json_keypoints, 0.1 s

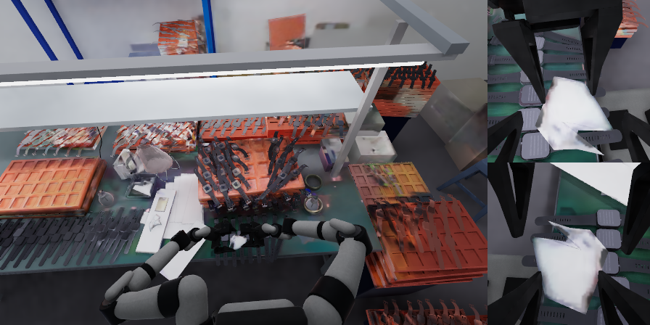R 362 24 104, -6 76 -64, 100 8 0, 49. L 360 67 119, -8 -82 -57, -100 10 -1, 88. Camera -47 31 1179, 63 -3 -78, -6 -100 -1
{"right": {"points": [369.6, -67.4, 181.6, 327.5, 21.3, 104.5, 396.1, 26.9, 104.3]}, "left": {"points": [369.2, 164.7, 187.5, 306.3, 72.0, 118.4, 414.0, 61.5, 119.2]}}

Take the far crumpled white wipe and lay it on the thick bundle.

{"right": {"points": [369.6, -67.5, 181.6, 328.8, 21.3, 104.5, 394.9, 26.8, 104.3]}, "left": {"points": [367.6, 163.6, 176.4, 303.6, 70.7, 107.9, 413.2, 60.8, 107.2]}}
